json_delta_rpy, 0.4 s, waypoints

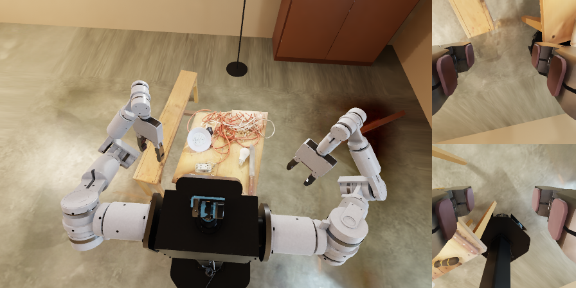R 374 -440 122, 4 1 -100, -71 -70 -4, 101. L 418 352 152, -13 9 -99, -47 -88 -2, 102. Camera -142 -23 1273, 50 3 -86, 8 -100 1

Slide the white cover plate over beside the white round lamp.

{"right": {"position": {"x": -0.1, "y": -2.2, "z": -1.8}}, "left": {"position": {"x": -64.7, "y": -122.9, "z": -71.1}, "rotation": {"roll": 6.1, "pitch": -3.4, "yaw": 10.8}}}
